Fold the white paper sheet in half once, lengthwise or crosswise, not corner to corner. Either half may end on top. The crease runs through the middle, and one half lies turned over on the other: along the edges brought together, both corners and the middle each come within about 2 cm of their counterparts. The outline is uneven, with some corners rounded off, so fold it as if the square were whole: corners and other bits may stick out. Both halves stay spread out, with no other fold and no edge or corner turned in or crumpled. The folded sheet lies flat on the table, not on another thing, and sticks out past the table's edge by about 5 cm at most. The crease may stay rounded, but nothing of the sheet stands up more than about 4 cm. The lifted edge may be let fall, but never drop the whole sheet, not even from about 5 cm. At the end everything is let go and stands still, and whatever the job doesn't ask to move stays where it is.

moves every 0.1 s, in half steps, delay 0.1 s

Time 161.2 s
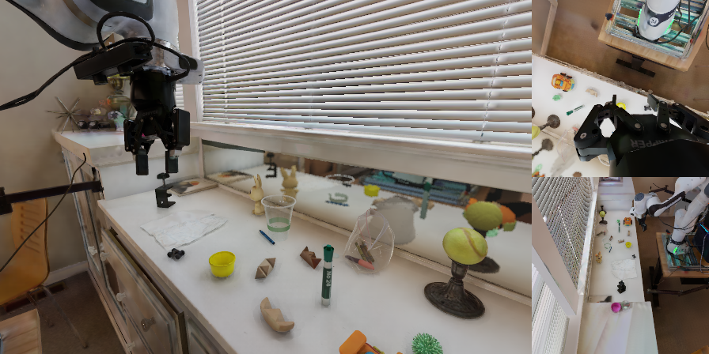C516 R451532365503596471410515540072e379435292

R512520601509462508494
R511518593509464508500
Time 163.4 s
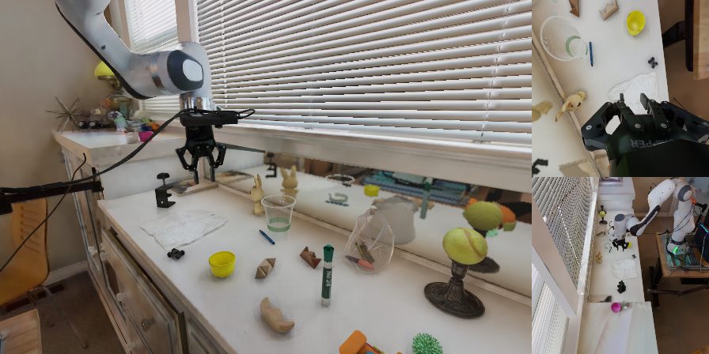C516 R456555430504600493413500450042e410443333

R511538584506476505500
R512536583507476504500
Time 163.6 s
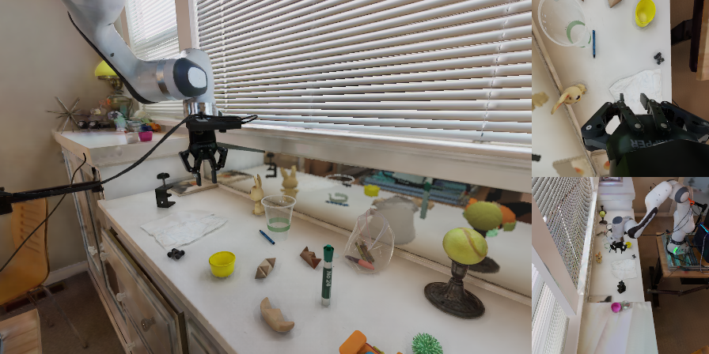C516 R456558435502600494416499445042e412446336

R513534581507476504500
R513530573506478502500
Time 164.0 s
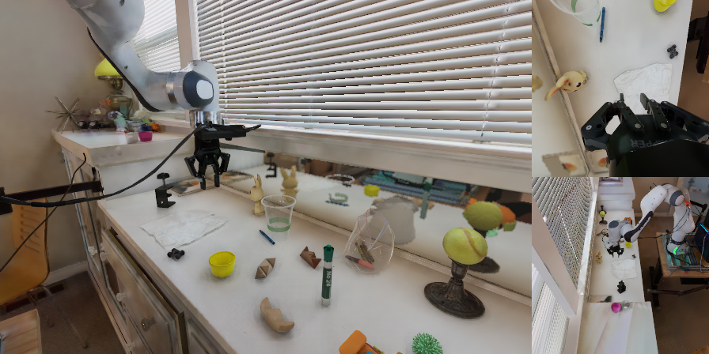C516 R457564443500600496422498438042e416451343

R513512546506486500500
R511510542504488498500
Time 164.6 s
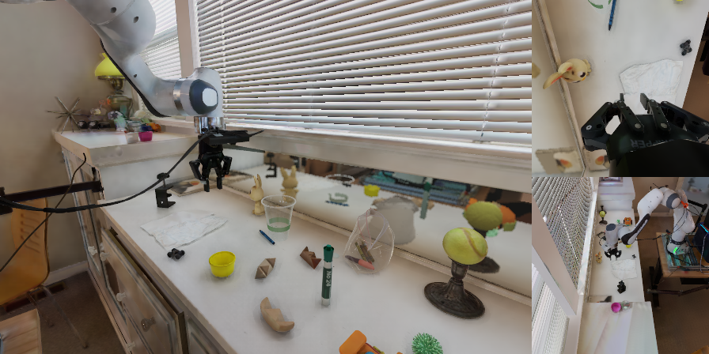C516 R457567449499600498426498433042e419455347

R510506531504490498500
R510502525504492498500
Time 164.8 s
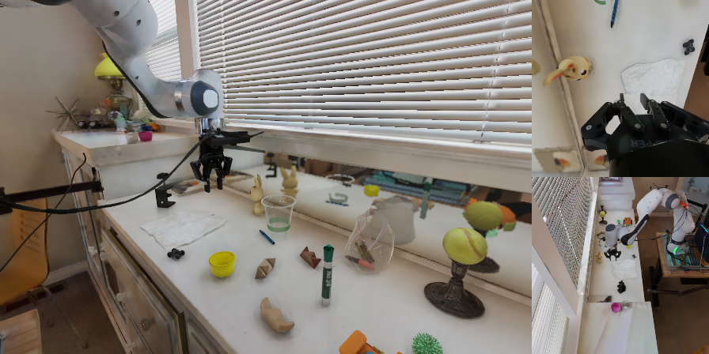C516 R457567450499600498427498432042e419456347

R508500521504494498500
R508498518
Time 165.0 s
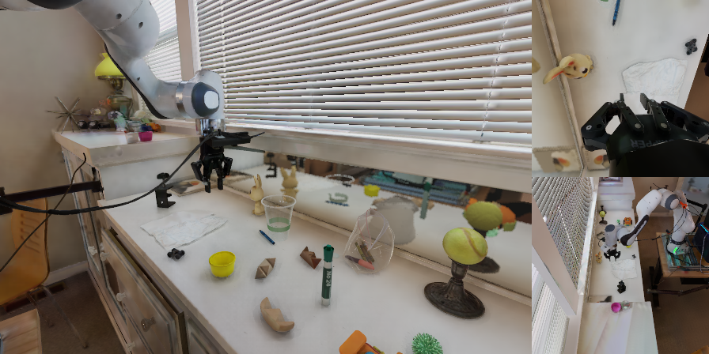C516 R458568451499600498427498431042e419456348

R508496515
R508496515
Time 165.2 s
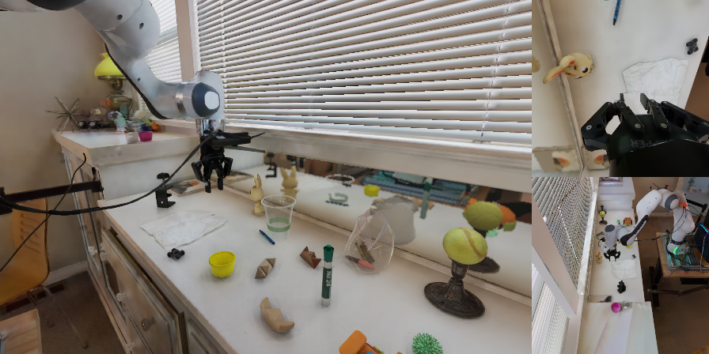C516 R458568451499600499427498431042e420457348

R506496514
R506496511
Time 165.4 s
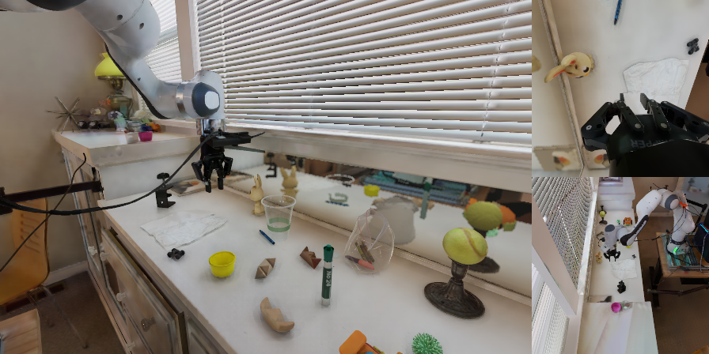C516 R458568452499600499428499431042e420457348

R505498507
R503500503
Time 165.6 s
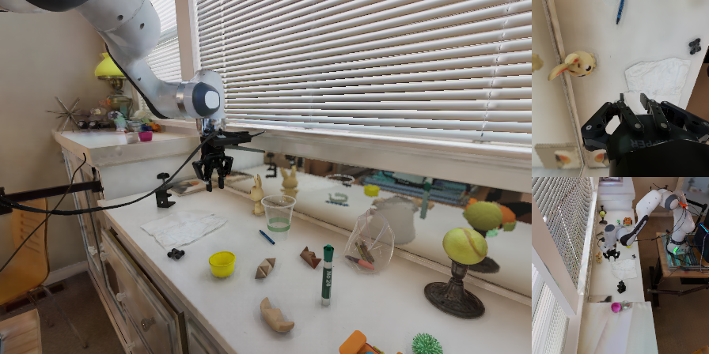C516 R458567453500600500429500430042e420457348

hold
hold
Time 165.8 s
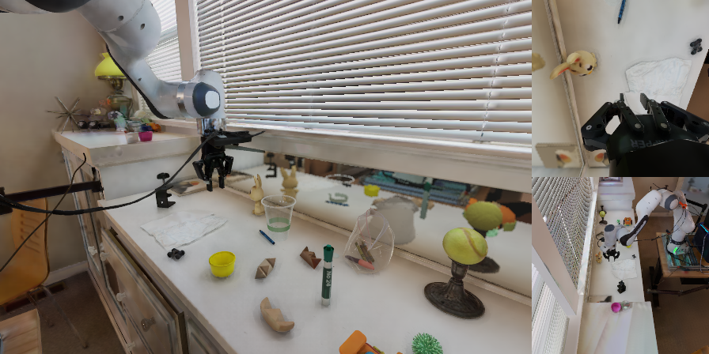C516 R458567453500600500429500430042e420457348

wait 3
R501526499
R503552497
R505580494
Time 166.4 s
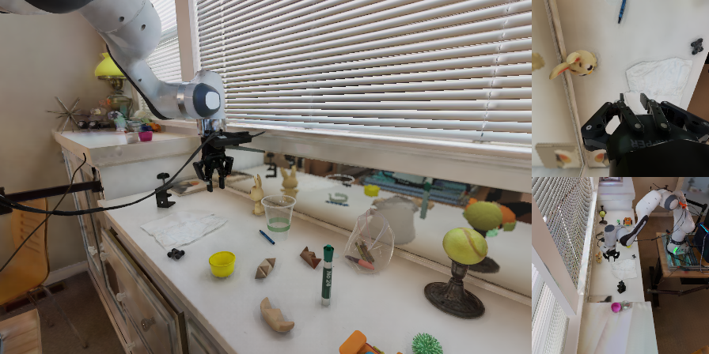C516 R459569453500600500429500430042e420458349

R506598490
R505590488
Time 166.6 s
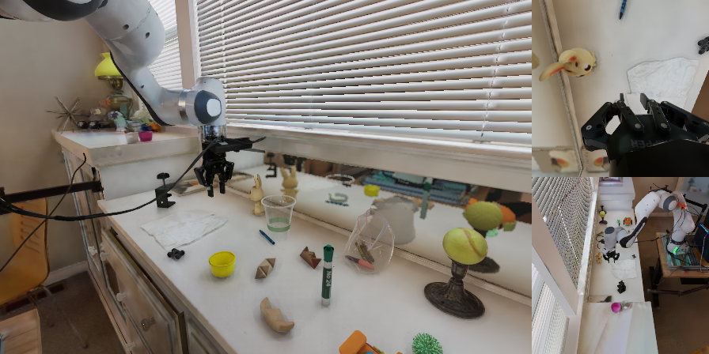C516 R459576453500600500429500429042e422460351

R506580487499504499500
R505568488
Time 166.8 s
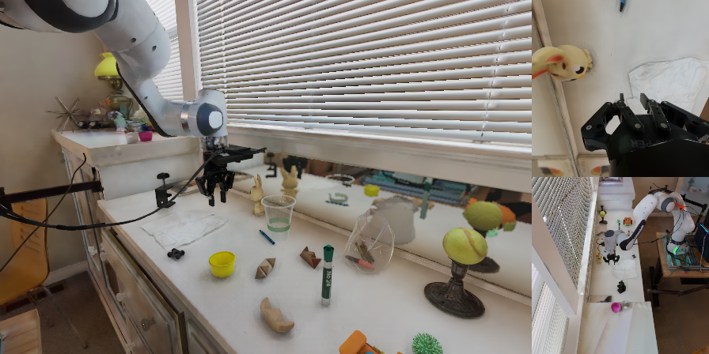C516 R459583453499600500430500429042e424463353

R505550488
R504538490
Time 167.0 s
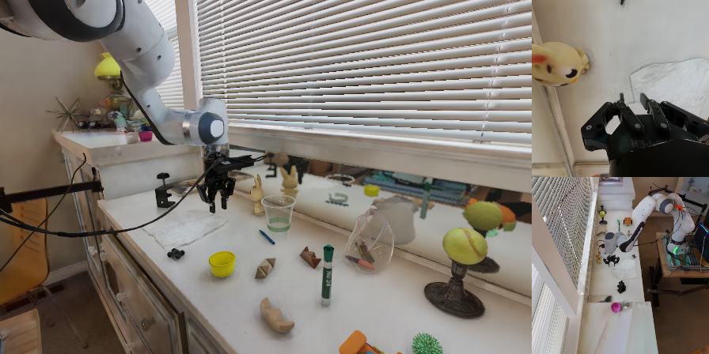C516 R459588453499600500430499429042e425465354

R502530491499506499500
R502524491499506499500
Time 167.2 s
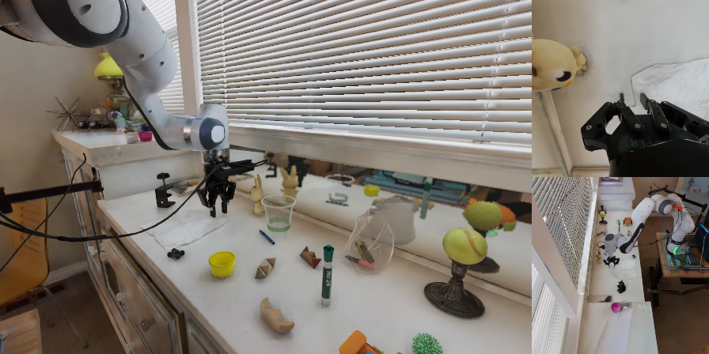C516 R459591452499600500430499429042e425466355

R502516491500506497460
R502512491500506497460
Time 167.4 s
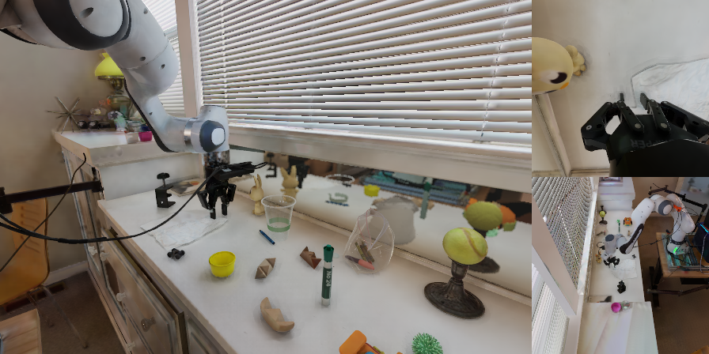C516 R459591452499600500430499429039e425467355

R502512491497506497461
R501514490497506497471
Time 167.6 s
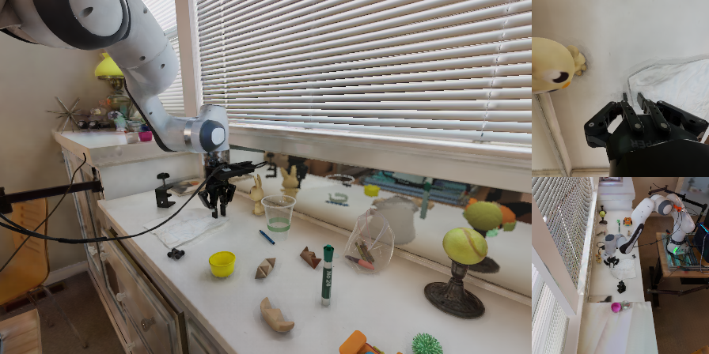C516 R460591453499600501430500429020e425466355

R501516490497506497481
R498518487497506497490
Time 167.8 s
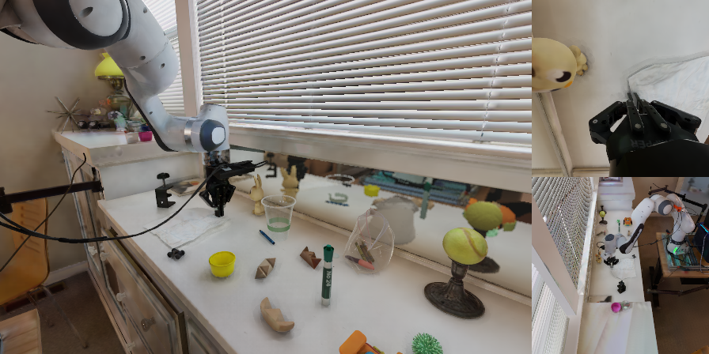C516 R460591453499600501430500429009e425466355

R498516487497506497492
R498514487499504499492
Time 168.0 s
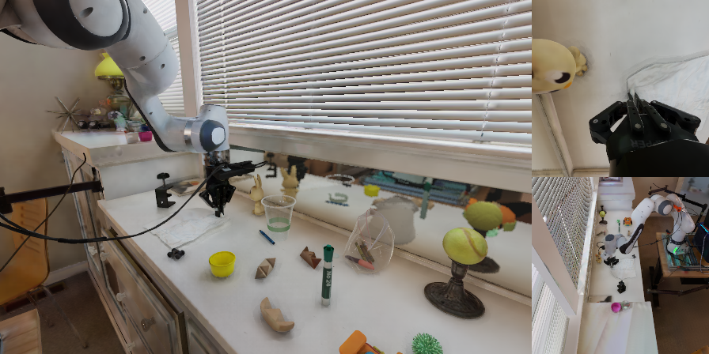C516 R460591453500600501429500430009e425467355

R498514487497502500492
R498514487
